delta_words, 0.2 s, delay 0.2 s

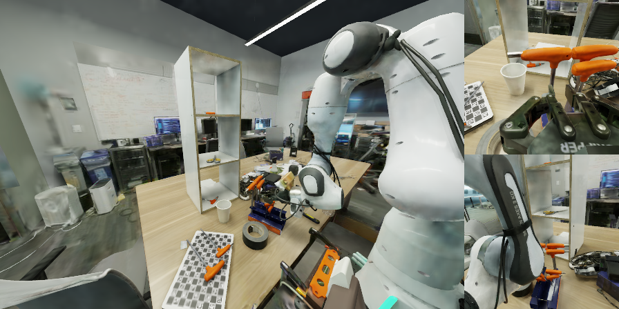R 163 406 638, -69 35 64, 67 -4 74, 27. Camera 597, 0 27 96, 100 0 0

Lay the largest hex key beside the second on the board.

R down 12 near 3 tipnear 3 close 1
